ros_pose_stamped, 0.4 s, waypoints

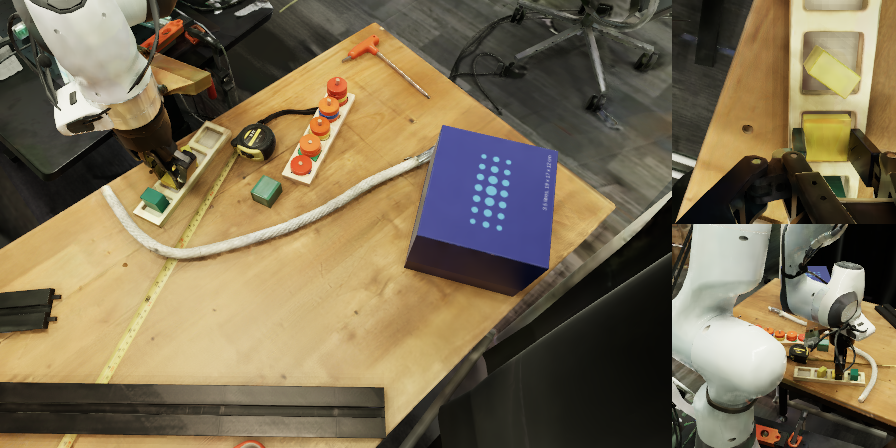R 411 -131 25, 0 0 -100, 97 24 0, 30. Camera 878 -259 644, -29 34 -89, 76 65 0
pose: {position: {x: 0.4113, y: -0.1305, z: 0.0252}, orientation: {x: -0.616, y: -0.788, z: 0.000, w: 0.002}}
gripper: {position: 0.0296}

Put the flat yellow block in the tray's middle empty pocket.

pose: {position: {x: 0.4130, y: -0.1308, z: 0.0245}, orientation: {x: -0.615, y: -0.789, z: 0.001, w: 0.003}}
gripper: {position: 0.0048}
